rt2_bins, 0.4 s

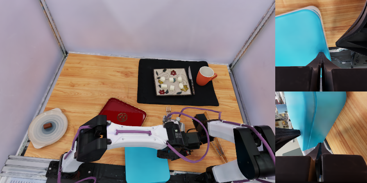R 93 -147 47, -26 82 -50, 31 -42 -85, 0. L 90 -101 85, 25 -4 -97, -7 -100 3, 0. Camera -110 20 847, 56 2 -83, 8 -100 3

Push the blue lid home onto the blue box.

0 128 128 128 128 128 128 255 128 127 129 128 128 128 255
